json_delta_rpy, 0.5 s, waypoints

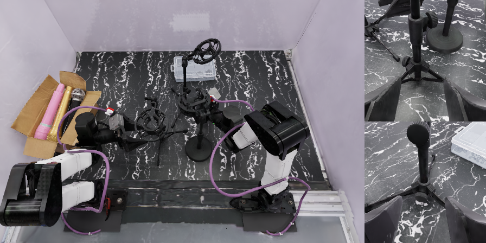R 367 -53 86, 72 69 -5, 69 -72 0, 57. L 220 145 115, 25 -96 -8, -97 -25 2, 57. Camera -131 -17 834, 49 2 -87, 1 -100 -2

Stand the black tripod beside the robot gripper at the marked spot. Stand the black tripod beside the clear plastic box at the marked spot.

{"right": {"position": {"x": 50.8, "y": 48.9, "z": -16.8}, "rotation": {"roll": -1.0, "pitch": 2.3, "yaw": -0.1}, "grip": 0.42}, "left": {"position": {"x": 27.0, "y": -67.6, "z": -3.4}, "rotation": {"roll": 0.2, "pitch": -0.1, "yaw": 1.3}, "grip": 0.42}}
